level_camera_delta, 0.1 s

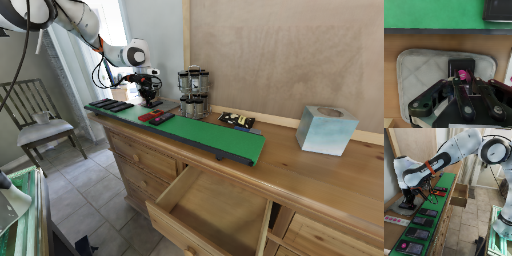R -281 297 908, -2 100 -1, -84 -1 54, 18. Camera 335, -2 47 88, 100 4 0

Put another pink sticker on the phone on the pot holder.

R503501503501500499482
